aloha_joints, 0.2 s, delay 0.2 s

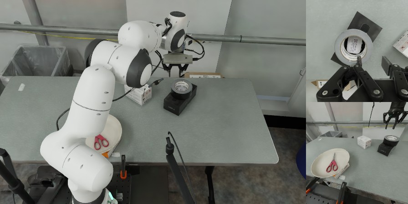R joints -34 36 5 -85 -4 122 -24, 620 -357 208, 0 -3 -100, 6 100 -3, 44. Camera -421 -234 1116, 68 -1 -73, -1 -100 0
[-0.586, 0.623, 0.085, -1.492, -0.066, 2.135, -0.413, 0.53]

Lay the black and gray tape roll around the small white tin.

[-0.592, 0.622, 0.090, -1.486, -0.046, 2.107, -0.424, 0.53]
